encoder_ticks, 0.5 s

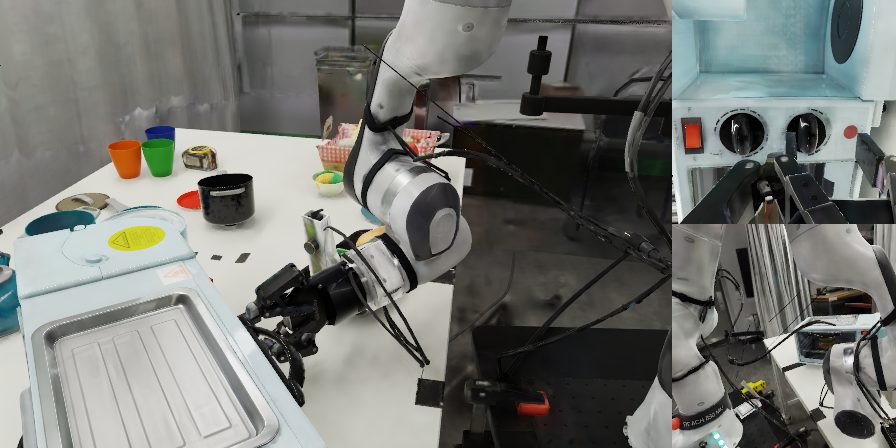R joints -32 30 -3 -141 111 101 96, 517 -82 83, 82 54 -16, -11 -12 -99, 48. Camera 374 464 520, 4 -89 -45, -100 -5 0
1683,2386,2017,440,3307,3192,3145,48

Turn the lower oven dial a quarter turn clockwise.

1683,2175,1984,331,3233,3309,3262,88
